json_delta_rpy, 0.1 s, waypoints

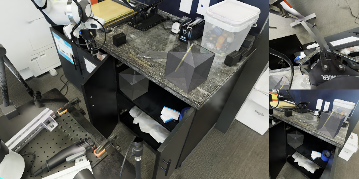R 570 324 415, 1 -11 -99, 25 96 -10, 7. Camera 143 -474 1055, 47 52 -71, 74 -67 0

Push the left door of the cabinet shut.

{"arm": {"position": {"x": -35.9, "y": 6.8, "z": -8.4}, "rotation": {"roll": 5.4, "pitch": 2.7, "yaw": -7.8}, "grip": 0.07}}
